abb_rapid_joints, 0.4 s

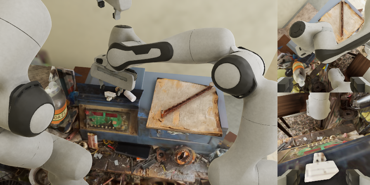R joints 3 30 55 -101 -3 117 -64, 364 207 311, -31 19 -93, 29 95 10, 63. L joints -16 -24 -5 -89 -2 64 70, 313 168 717, 0 0 -100, -73 -68 0, 78. Camera -385 -14 1090, 69 9 -72, 13 -99 0
T_ROB_R: MoveAbsJ [2.7,29.6,54.7,-101.2,-2.8,117.4,-63.7], vmax, fine, tool0;
T_ROB_R: g_MoveTo 63.0;
T_ROB_L: MoveAbsJ [-16.1,-24.4,-5.2,-88.6,-2.2,64.2,70.3], vmax, fine, tool0;
T_ROB_L: g_MoveTo 77.5;

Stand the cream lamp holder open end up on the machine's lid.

T_ROB_R: MoveAbsJ [-2.0,8.6,59.6,-116.8,3.7,129.0,-52.2], vmax, fine, tool0;
T_ROB_R: g_MoveTo 62.7;
T_ROB_L: g_MoveTo 78.0;
